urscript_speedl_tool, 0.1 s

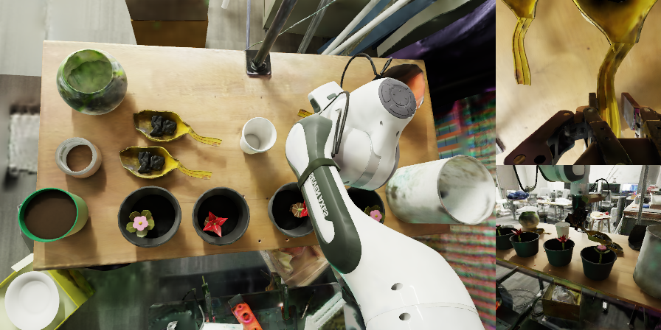R 299 720 186, -3 100 3, -26 2 -97, 27. Camera 842, 20 97 16, 98 -21 0

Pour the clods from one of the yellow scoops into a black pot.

speedl(in_tool([-0.111, 0.021, -0.095, 0.01, -0.02, 0.13]), a=5)
rq_move(254)
